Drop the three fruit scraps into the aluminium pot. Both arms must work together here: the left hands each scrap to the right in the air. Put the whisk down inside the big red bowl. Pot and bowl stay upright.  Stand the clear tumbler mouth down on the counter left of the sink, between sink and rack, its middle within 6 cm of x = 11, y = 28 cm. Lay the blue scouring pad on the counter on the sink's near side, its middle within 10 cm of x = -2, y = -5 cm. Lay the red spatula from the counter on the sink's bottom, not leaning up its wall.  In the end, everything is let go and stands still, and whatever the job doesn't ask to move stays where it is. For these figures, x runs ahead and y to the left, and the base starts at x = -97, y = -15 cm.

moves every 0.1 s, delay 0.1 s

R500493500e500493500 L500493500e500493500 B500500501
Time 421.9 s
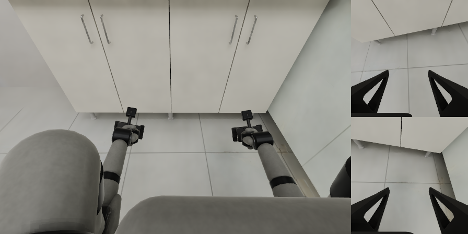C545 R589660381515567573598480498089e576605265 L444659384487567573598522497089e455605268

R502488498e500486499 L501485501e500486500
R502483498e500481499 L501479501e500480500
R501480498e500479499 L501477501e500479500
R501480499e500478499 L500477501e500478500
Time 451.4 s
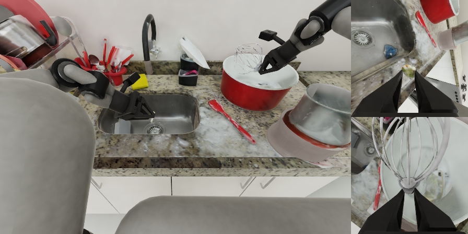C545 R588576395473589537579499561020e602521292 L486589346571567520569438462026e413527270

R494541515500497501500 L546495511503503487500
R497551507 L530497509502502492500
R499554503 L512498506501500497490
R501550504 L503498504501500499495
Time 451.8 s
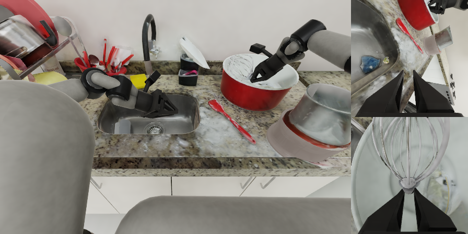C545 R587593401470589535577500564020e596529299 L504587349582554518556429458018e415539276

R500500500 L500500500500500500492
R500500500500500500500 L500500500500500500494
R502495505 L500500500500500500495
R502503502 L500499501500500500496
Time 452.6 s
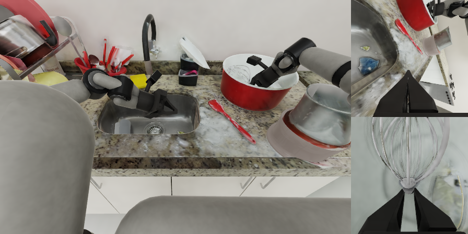C545 R588602401471589535578501563020e595534300 L504587349583553518556428458000e416539277

R500497502 L499499500500500500505
R500497501
R500498501
hold
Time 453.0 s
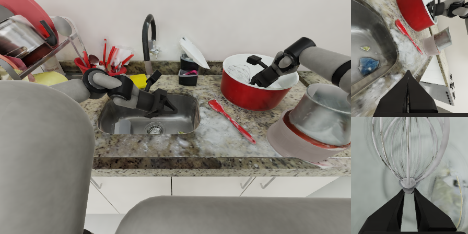C545 R588601401471589535578501563020e594534300 L504587349583553519556428458000e416540277

hold
R499504501
R499510502
R497517501
R497519500
R499516499
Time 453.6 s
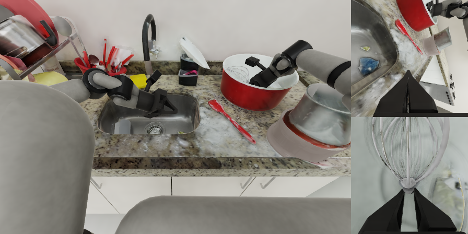C545 R587604402471589535577500564020e593535301 L504587349583553519556428458000e416540277

R501510500
R502506499
R501504499
R501503499
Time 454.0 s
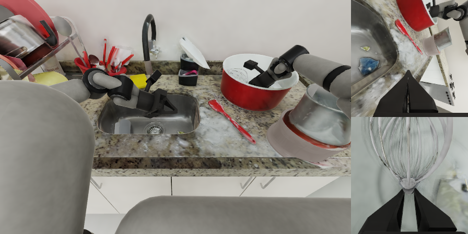C545 R587607403471589535577500564020e593537302 L504587349583553519556428458000e416540277

R501503499
R501503499
R501503499
R501503499
R501503499
R501502499
R501502499
R501502499
R501502499
R501501499
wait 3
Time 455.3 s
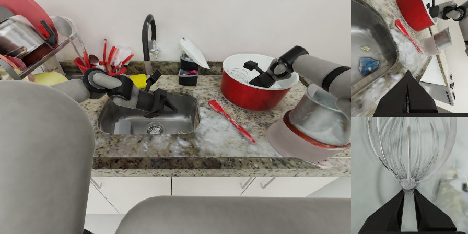C545 R587608403471589536577500563020e592537302 L504587349583553519556428458000e416540277

hold
hold
R500499500500500500540 L501502500503504502540
R500499500500500500540 L501505500506507504540
R500494499500500500529 L503508497509513507536
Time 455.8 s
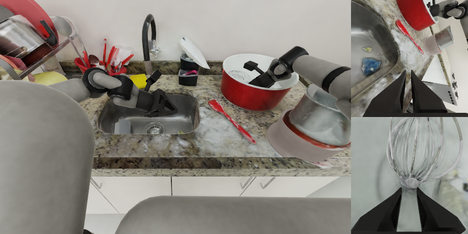C545 R587608402471589535577500563043e593537302 L504588350582555518556431454021e416540277

R501489499500500500509 L503511496512517509516
R504471495 L503510497513518509505
R504454492 L504510496512517509500
R503435493 L506509494512518509500
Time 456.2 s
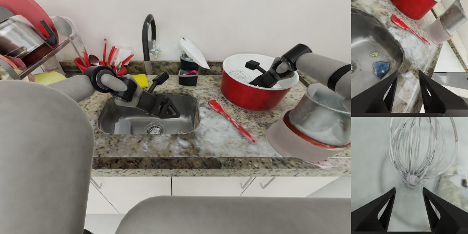C545 R588604400471589534578501563061e595534300 L503593350577563511552449431046e417542279

R501429492 L506509495513519509500
R493434486501497501500 L505510494512519509500
R488440481501494502500 L505508495512518509500
R480458467501487502500 L506507497514518509500
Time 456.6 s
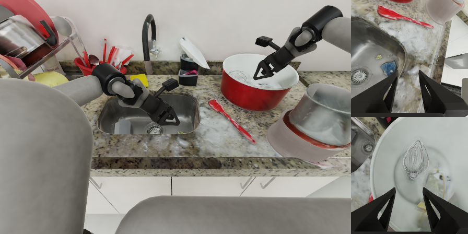C545 R587579396470589535576500565061e601522293 L503598348569573505538470412046e418543281

R475472456502481503500e528483464 L506507497514519509500
R470483446502476504500e529487459 L506508496513519509500
R471493441501475504500 L505507496512517508500
R469494439501474504500 L505503497509513506500
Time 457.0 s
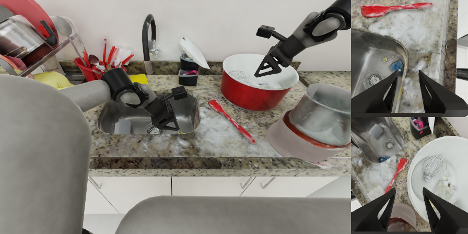C545 R576568378458586528554499584061e610514279 L504603348559581504517492402046e419543282

R467494439501473505500 L504502497505509504500
R468492442501475505500 L504499498503505501500
R470492444501476504500 L504498497
R477494459500482503500 L503499497
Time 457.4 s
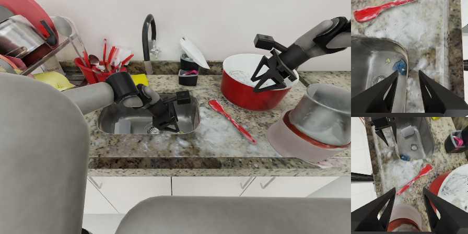C545 R562566354446583511519500598061e615509265 L504604348555583504507500400046e420542282

R485494473500488502500 L502499498
R493496487501495501500 L502499498
R496498493 L502499498
R498498498 L502500498
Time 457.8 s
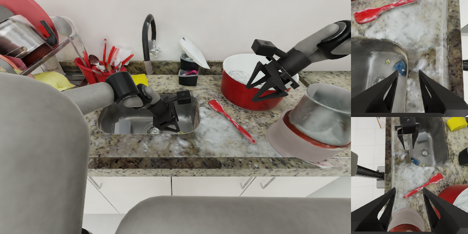C545 R557566345443582503506500600061e616507260 L505604347556583504507500400046e420542282

R497497499
R497497499
R497498499
R498499499
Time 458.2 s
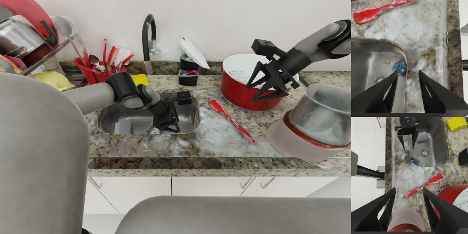C545 R557565345443582503505500600061e616507260 L505604347556583504506500400046e420542283

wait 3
B505503500
B509506500
B514508500
B516509500
B517510500
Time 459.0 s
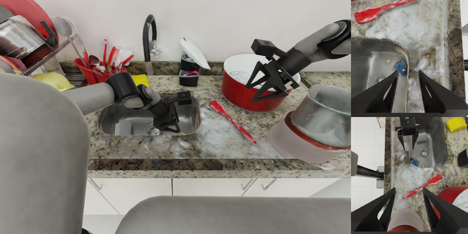C545 R556565345443582503505499600061e616506261 L505604347556583504506500400046e420542283

B517510500
B516510500
B516509500
B516509500
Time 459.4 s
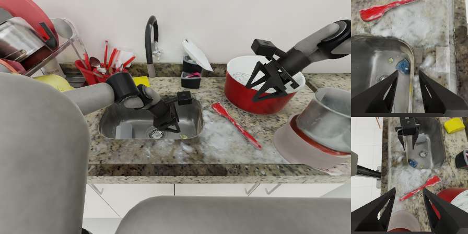C545 R554570345443582503505499600061e613511260 L503608347556583504506500400046e417546282

B516509500
B517510500
B517510500
B517510500
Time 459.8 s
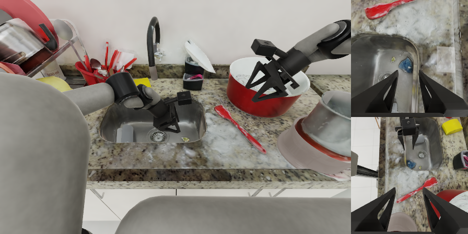C545 R555570343443582503504499600061e615512259 L504609345556583504507500400046e419547279

B516510500
B516509500
B516509500
B512507500
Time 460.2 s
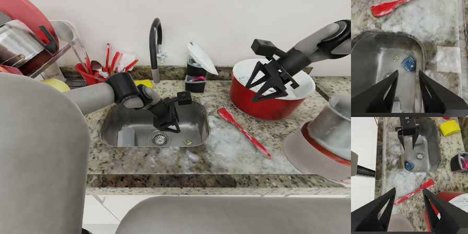C545 R553570343443582503504499600061e613511259 L502608345556583504507500400046e417546279

B508505500
hold
hold
hold
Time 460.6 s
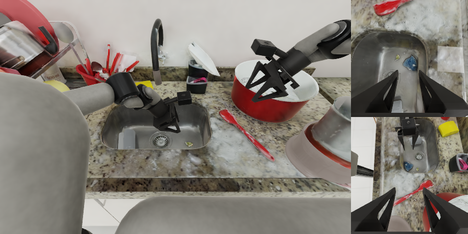C545 R555572340443582503504499600061e615514255 L504611341556583504507500400046e419550277

hold
L501509505
L502520510499501501500
L506537516499502502500
L510548518498503501500
L513550519498503500500
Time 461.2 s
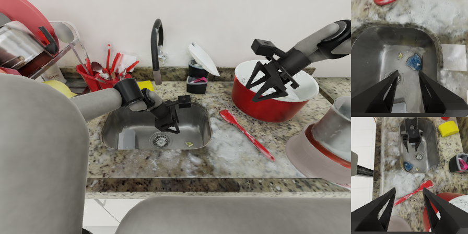C545 R555572340443582503504499600061e615514255 L504621347553585504505501400046e423555280

L513549519499503501500
L515547517
L517545515499502501500
L517543514
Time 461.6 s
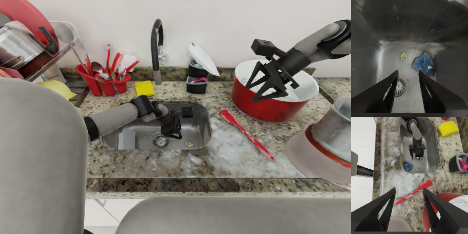C545 R555572340443582503504499600061e615514255 L507641356551586501502501400046e433568286

L517539515499502501500
L513528511
L511516507
L506506504
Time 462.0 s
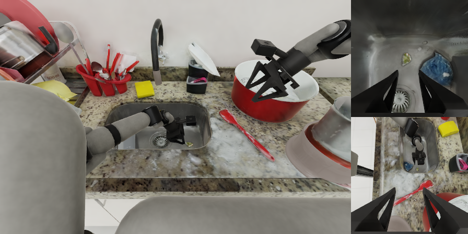C545 R555572340443582503504499600061e615514255 L511656361549587499500499400046e444576290

L503502501
hold
hold
L503505500
L505510501
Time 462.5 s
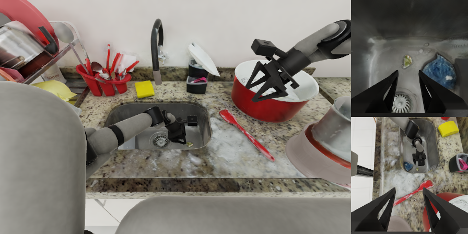C545 R555572340443582503504499600061e615514255 L513657361550587499500500400046e446577291

L510518500
L514522501
L515520500
L513514501
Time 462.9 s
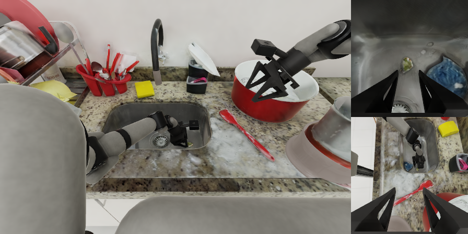C545 R555572340443582503504499600061e615514255 L516665361549587498499498400046e451580291

L508507503
L504504503
L502501503
L501500503
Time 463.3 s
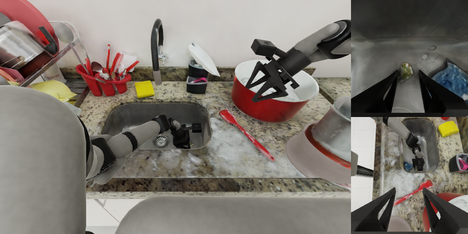C545 R555572340443582503504499600061e615514255 L518668361550587498499498400046e455582292

L501500502
L501500502
hold
hold
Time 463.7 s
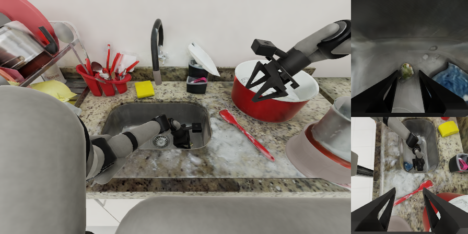C545 R555572340443582503504499600061e615514255 L518668361550587498499499400046e455582292

L500500501501500500495
L500500501501500500495
L500500500500500500492
L500500499500500500492
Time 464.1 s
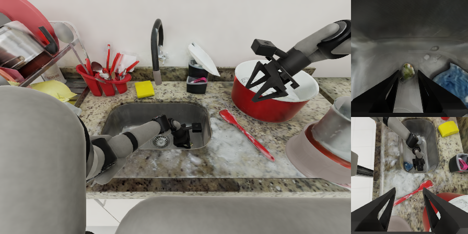C545 R555572340443582503504499600061e615514255 L519668362550587500500500400040e455582292

L500500499500500500492
L500499499500500500492
L500499499500500500492
L499500499500500501492
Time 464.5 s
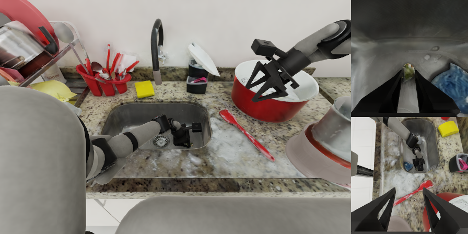C545 R555572340443582503504499600061e615514255 L519668362550587500500500400029e455582292

L501499499500500500495
L501499499500500500495
L500499500500500500506
hold
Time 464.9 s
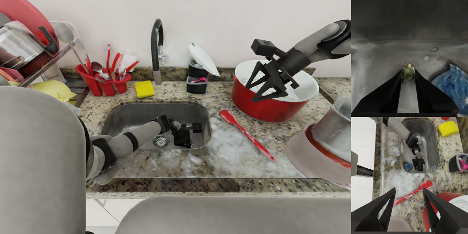C545 R555572340443582503504499600061e615514255 L519668362550586500500500400028e455582292

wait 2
L497490499
L494480497
L486465494
L480454493500499499500
L475447487500498496500
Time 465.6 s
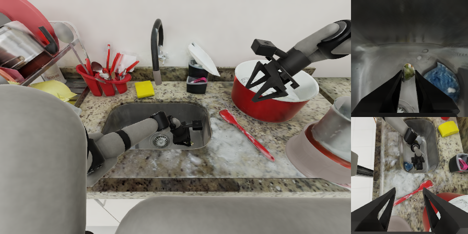C545 R555572340443582503504499600061e615514255 L518658359551586500500500400028e447579289

L473446479500496494500
L474446472497491492500
L476445471494486491500
L481447467491481490500
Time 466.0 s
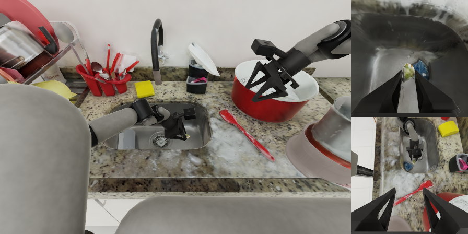C545 R555572340443582503504499600061e615514255 L511634349561579502508497400028e429569281

L485449464488478490500
R488505494503502506500 L488457468486479490500
R476511489506504511500 L489464475485479489500
R466518482507505516500 L491474483484479489500
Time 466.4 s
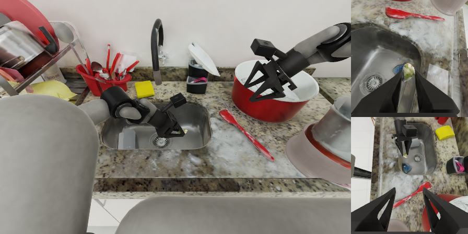C545 R551573339439579508506495600061e616514254 L507612336572568509534476409028e416559270

R464521481508507518500 L494479487483480490500e489475487
R463521480508507519500 L495480490483480490500e491470490
R462520481508507519500 L495475494485479489500
R462521481508507518500 L495474496486480490500
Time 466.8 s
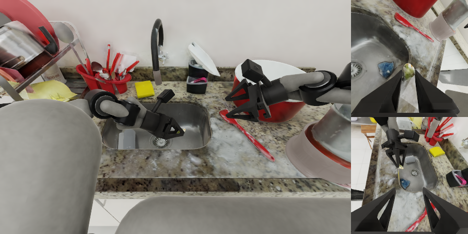C545 R536580332422558524518485597061e617518251 L506603330580559515552447433028e412550264

R462521479509506518500 L495478494485481490500
R461519480509506518500 L496485496490486493500
R462519480508506518500 L495489499494491497500
R471513485505503513500 L497494501498496499500e501483498
